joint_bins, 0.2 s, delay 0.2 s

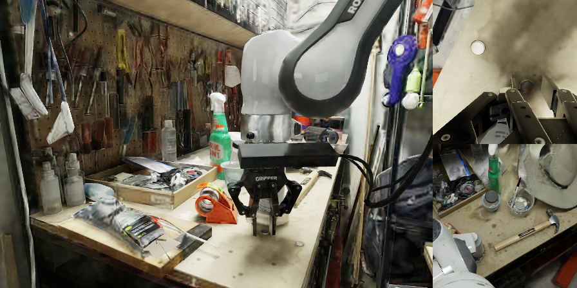R joints -4 3 8 -145 -2 150 65, 459 38 12, 0 1 -100, 86 52 0, 31. Camera 313 492 264, 46 -87 -18, -88 -47 -2

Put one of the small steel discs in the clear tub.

128 128 128 128 127 127 129 1
